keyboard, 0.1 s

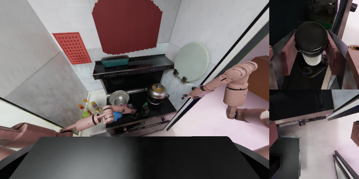R 436 507 378, 0 95 30, 100 -1 4, 81. L -2 690 388, 56 73 40, 56 3 -83, 30. Base. Camera 903, 0 72 69, 100 0 0

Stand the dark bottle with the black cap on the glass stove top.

L> d12 f1 w7 e1 l1 x30
